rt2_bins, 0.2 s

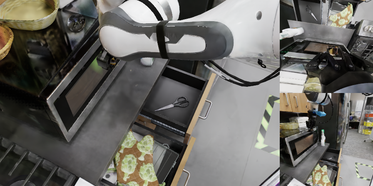R 619 186 338, 18 9 -98, -53 85 -2, 43. Camera 144 437 964, 44 -34 -83, -61 -79 0

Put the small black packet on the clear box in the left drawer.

0 117 124 118 127 130 133 245
